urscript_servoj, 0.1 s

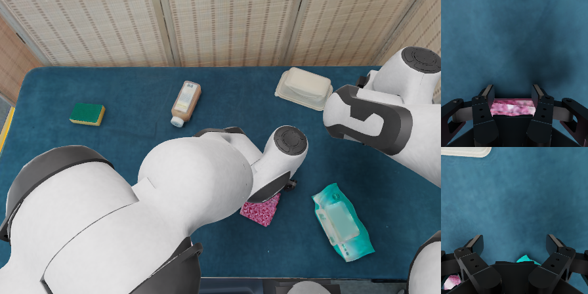R joints 3 -1 -21 -145 -1 145 -40, 436 -386 144, 0 0 -100, -37 -93 0, 85. L joints -47 29 -3 -126 3 154 -70, 346 -176 16, -1 0 -100, -46 -89 0, 51. Camera 126 -38 882, 37 0 -93, -4 -100 -2
servoj([0.0567, -0.0164, -0.3635, -2.5386, -0.0142, 2.5229, -0.6958]) # right
rq_move(1) # right
servoj([-0.8241, 0.5026, -0.0584, -2.1980, 0.0600, 2.6925, -1.2295]) # left
rq_move(102) # left

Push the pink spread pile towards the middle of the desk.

rq_move(0) # right
servoj([-0.8269, 0.4836, -0.0676, -2.2366, 0.0828, 2.7159, -1.2006]) # left
